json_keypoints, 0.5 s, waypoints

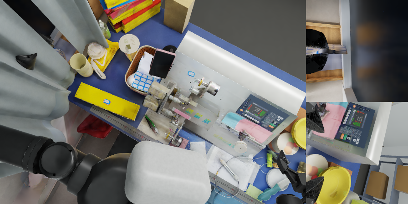R 376 -455 222, 76 29 -59, 37 -93 2, 92. L 315 690 122, 17 40 -90, 99 -9 15, 9. Camera 153 49 1118, 15 8 -98, 46 -89 0
{"right": {"points": [285.1, -489.7, 292.0, 355.6, -403.0, 220.7, 396.7, -507.6, 222.8]}, "left": {"points": [294.9, 642.6, 230.0, 329.3, 689.1, 123.9, 301.1, 691.5, 119.7]}}

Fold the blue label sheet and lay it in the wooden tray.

{"left": {"points": [285.2, 644.3, 220.3, 313.4, 691.6, 113.3, 293.6, 693.0, 110.6]}}
